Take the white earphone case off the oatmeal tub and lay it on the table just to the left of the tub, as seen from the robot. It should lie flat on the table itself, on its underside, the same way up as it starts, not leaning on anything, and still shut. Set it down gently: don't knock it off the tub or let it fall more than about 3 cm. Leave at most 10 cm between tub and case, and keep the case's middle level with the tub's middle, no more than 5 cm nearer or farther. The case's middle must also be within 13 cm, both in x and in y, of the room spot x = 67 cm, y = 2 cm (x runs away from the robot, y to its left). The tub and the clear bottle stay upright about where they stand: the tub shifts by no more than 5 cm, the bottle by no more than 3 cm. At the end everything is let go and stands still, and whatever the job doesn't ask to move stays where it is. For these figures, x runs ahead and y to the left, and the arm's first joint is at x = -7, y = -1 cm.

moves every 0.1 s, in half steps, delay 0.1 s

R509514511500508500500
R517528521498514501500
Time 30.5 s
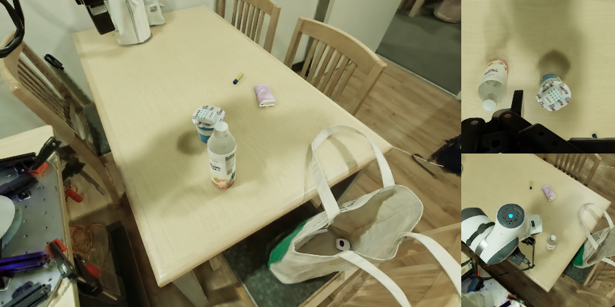C551 R452539342500599512442491581087e344459282

R537554541497526499500
R550576557496536500500
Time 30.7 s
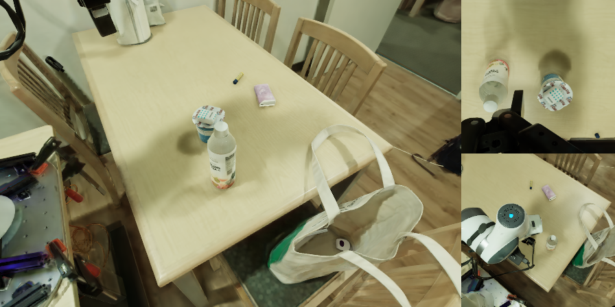C551 R453540343500599511445491583087e345458283

R564602575494546502500
R572620583493554503500
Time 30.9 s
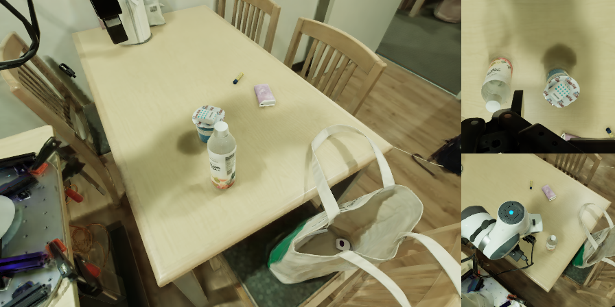C551 R456545347502599510452492587087e349457286

R578630587493558505500
R580634588494560507500
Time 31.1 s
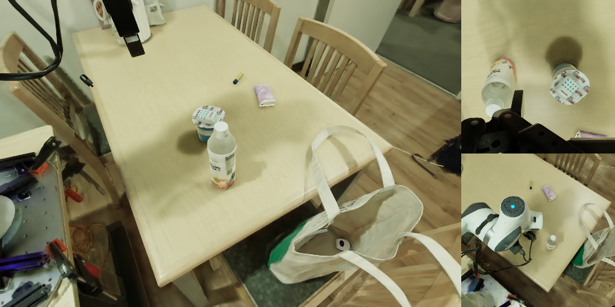C551 R460554352504600508464494593087e356455291

R584632586496560506500
R586632586496562506500
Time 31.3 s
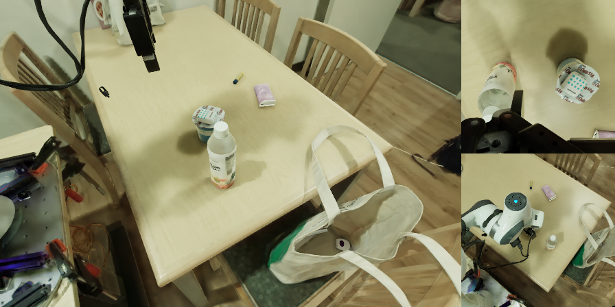C551 R464564358503600505479495598087e366453298

R583628578495558504500
R577626570493556505500
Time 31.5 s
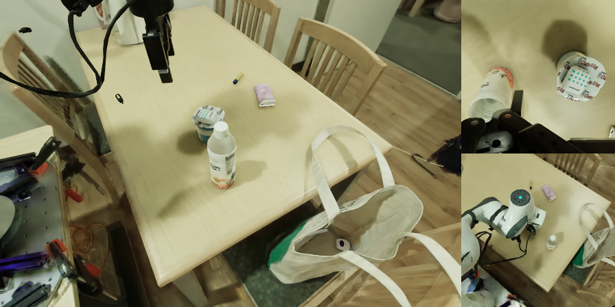C551 R469574364502600504495496600087e377454305

R569614560494550502500
R563604552494544502500
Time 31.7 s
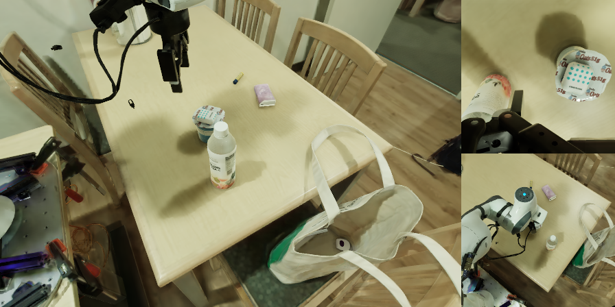C551 R473584369501600503509497600087e387456311

R553586543496536502500
R544572538496530500500
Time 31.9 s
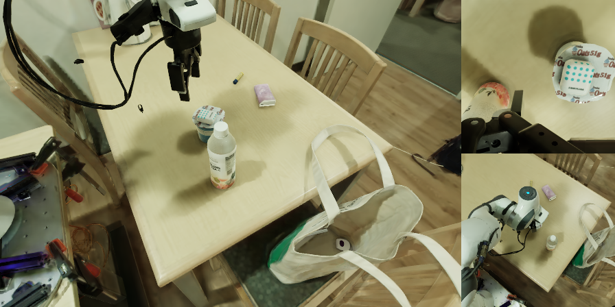C551 R477592372500600501520499598087e395459316

R535554531497524499500
R530540524497518497500
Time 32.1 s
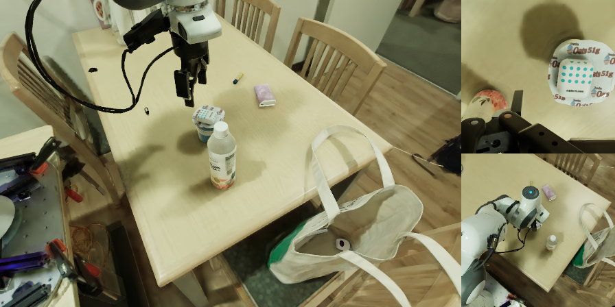C551 R479598374498600501527500596087e401462319

R524522516498512496500
R519508509498506496500
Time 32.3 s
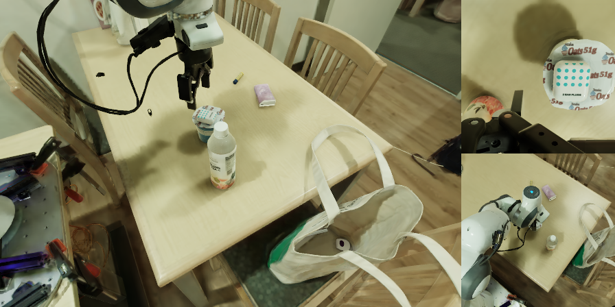C551 R480601376498600501532500595087e404464321

R516500506498504496500
R515496505
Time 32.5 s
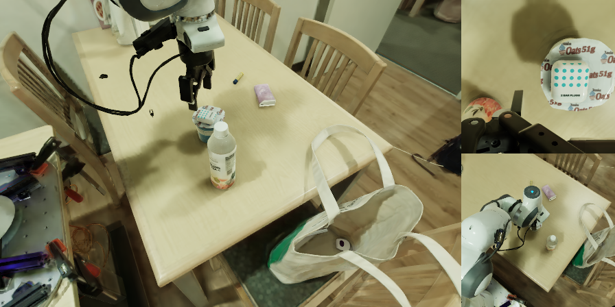C551 R480602376498600501533500594087e405465321

R512496504
R512498502
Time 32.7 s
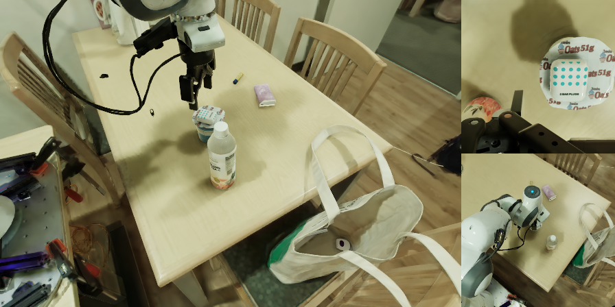C551 R481602376498600501533500594087e405465321

R510498502
R505500502
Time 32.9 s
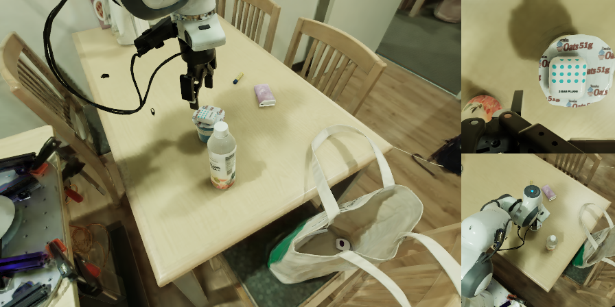C551 R481602376499600500534500594087e405465321

R503502503
hold
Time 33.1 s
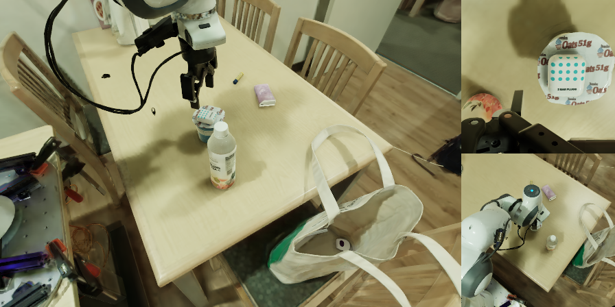C551 R482602377499600500534500594087e405465322

hold
hold
